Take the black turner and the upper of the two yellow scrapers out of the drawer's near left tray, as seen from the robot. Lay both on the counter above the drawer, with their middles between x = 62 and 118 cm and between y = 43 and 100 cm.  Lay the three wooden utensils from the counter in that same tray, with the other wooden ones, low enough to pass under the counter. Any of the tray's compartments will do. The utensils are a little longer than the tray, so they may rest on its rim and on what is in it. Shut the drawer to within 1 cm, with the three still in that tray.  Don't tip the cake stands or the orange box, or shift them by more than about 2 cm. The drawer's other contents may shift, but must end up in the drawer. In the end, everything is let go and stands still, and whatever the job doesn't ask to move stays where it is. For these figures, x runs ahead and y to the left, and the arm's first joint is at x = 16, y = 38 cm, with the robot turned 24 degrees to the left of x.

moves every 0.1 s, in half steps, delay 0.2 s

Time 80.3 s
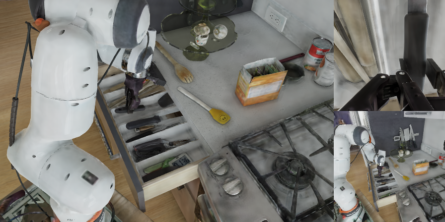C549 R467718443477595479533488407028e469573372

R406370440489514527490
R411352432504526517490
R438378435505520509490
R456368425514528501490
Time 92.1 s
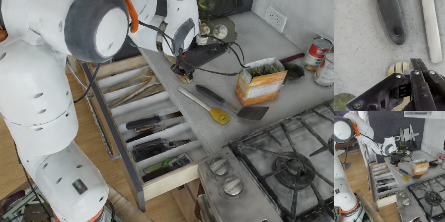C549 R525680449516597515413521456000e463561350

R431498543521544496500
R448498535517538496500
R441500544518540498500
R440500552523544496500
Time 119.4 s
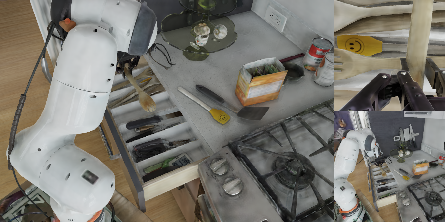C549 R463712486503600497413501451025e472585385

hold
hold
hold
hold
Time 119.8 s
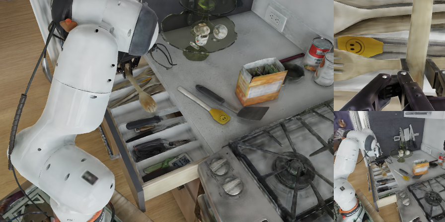C549 R463712485502600497413500451025e472585385

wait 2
R499502492500486500490
R496502481500470500490
R495500471500456500490
R498498466502450500490
R502494464504448498490
R504492464506446499490
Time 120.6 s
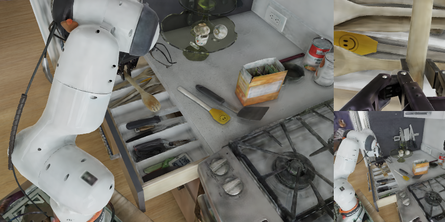C549 R461712483501600495420498439025e473585384

R504492462508446497490
R504492462508444497490
R504494458508444497490
R506492458508444497490
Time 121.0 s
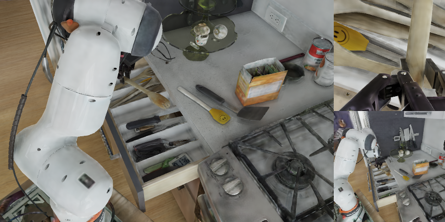C549 R461712477500600495439496421025e475582381

R509492455508446497490
R511492453508446497490
R513492449508446497490
R514492445508444497490
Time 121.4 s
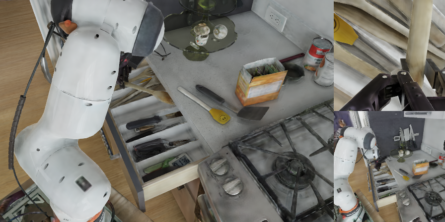C549 R461712470500600496463496407025e476579377

R516492441508444497490
R518492440508444497490
R521490436510444497490
R523490434510446497490
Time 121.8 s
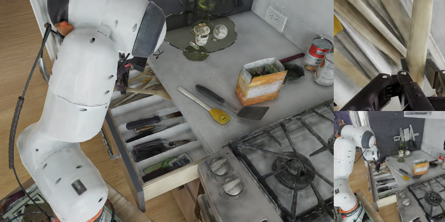C549 R462713462500600496489496401025e476575372

R523490432510446497490
R523490430509446495490
R521494436509448495490
R520498442511452493490
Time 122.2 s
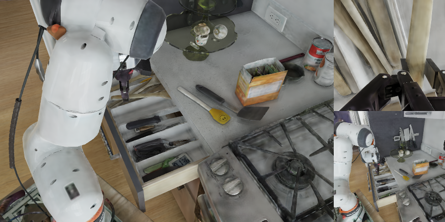C549 R464713451500600497517497401025e476571365

R514512457511462491490
R513524469513470487490
R507536487514480485490
R504540500513488487490
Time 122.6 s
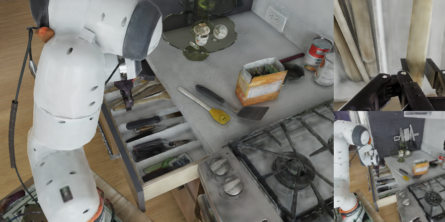C549 R467715441502600498538497408025e475568360

R495538512513496489490
R488536519513500491490
R486532521513502495490
R486530523512502497490
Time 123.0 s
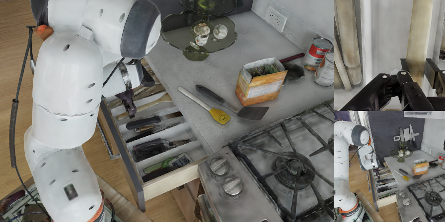C549 R469720437510599501545496411025e474569362

R488526523510502499490
R490526521510504499490
R492528519508504499490
R492528519508504499490
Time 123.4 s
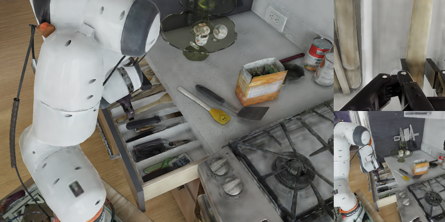C549 R468724437514599504545497411025e474570365

R492524519506502501490
R492520519506502503490
R492514519506502503490
R494512519506502503490
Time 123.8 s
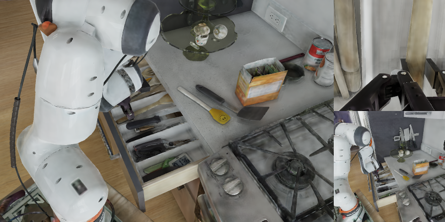C549 R468726437515599505545497411025e474571367

R494510519506502503490
R494510519506502503490
R492508517506502503490
R492506515
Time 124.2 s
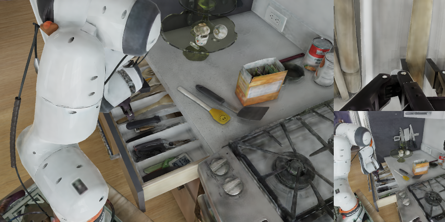C549 R468727437516599505545498411025e474572368

R495502512
R497498508
R500496504
hold
